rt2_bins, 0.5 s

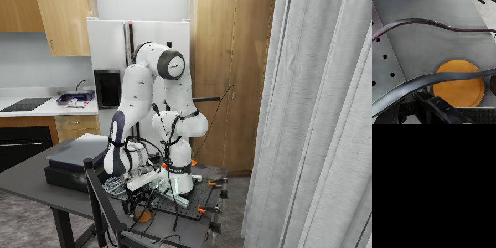R -87 -228 14, 41 -20 -89, -42 -91 1, 81. Camera 349 -938 769, -30 88 -37, 95 32 0

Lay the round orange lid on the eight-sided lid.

0 129 127 128 127 127 128 136
